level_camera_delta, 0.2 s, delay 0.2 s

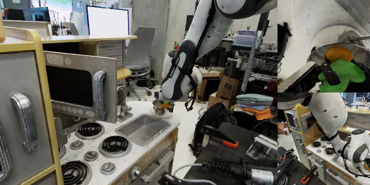R 166 406 885, 2 88 47, -100 2 0, 34. Camera 476, 2 36 93, 100 -4 0

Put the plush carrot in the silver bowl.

R498501501500501502466
